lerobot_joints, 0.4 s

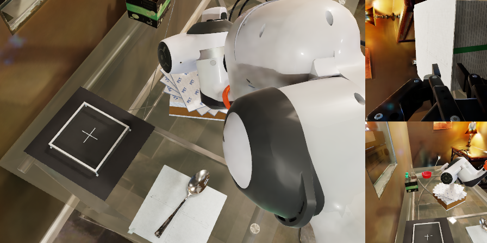R joints 7 40 2 -100 -96 117 48, 741 -82 153, 49 -81 -32, -17 27 -95, 28. Camera 151 201 801, 45 -6 -89, -3 -100 6
{"j1.pos": 7.4, "j2.pos": 40.0, "j3.pos": 1.9, "j4.pos": -99.8, "j5.pos": -96.0, "j6.pos": 117.1, "j7.pos": 48.4, "grip.pos": 31}

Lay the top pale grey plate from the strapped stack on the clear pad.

{"j1.pos": 6.1, "j2.pos": 41.1, "j3.pos": 1.9, "j4.pos": -98.3, "j5.pos": -96.4, "j6.pos": 119.7, "j7.pos": 48.0, "grip.pos": 32}
